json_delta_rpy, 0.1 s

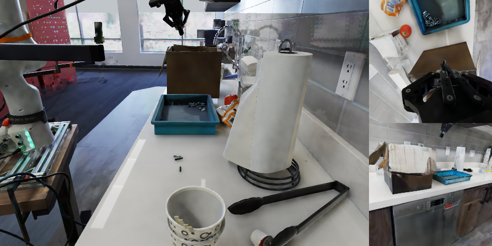R 653 135 353, 35 14 -93, -79 57 -21, 5. Camera 383 -968 380, 23 89 -39, 97 -25 0

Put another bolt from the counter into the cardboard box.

{"arm": {"position": {"x": 4.2, "y": 13.6, "z": 0.0}, "rotation": {"roll": 0.3, "pitch": -0.5, "yaw": 0.0}, "grip": 0.00}}
